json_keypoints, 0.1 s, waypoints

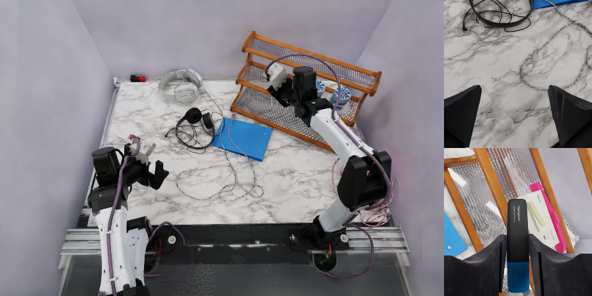R 485 -186 234, 83 28 -47, 52 -67 53, 26. L 207 257 181, 72 -49 -49, -54 -84 5, 87. Camera -167 45 956, 49 -1 -87, -1 -100 1
{"right": {"points": [384.9, -219.2, 290.9, 472.9, -170.1, 221.7, 497.2, -201.3, 246.2]}, "left": {"points": [120.1, 315.3, 239.4, 178.5, 211.9, 183.3, 235.6, 301.9, 178.5]}}

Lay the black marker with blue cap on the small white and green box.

{"right": {"points": [387.9, -221.7, 303.1, 484.8, -180.4, 244.8, 495.0, -193.6, 255.9]}, "left": {"points": [119.6, 315.3, 237.7, 177.7, 211.3, 182.6, 235.8, 300.7, 178.2]}}
